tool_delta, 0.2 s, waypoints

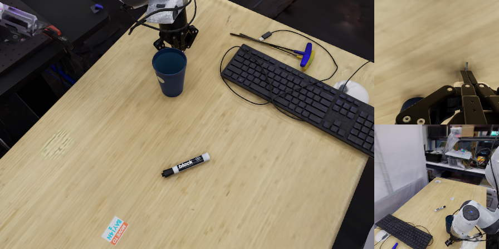R -31 681 560, 10 98 -18, 87 0 49, 2. Camera 696, -1 89 45, 100 1 0

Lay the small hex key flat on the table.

R523463457504500513498
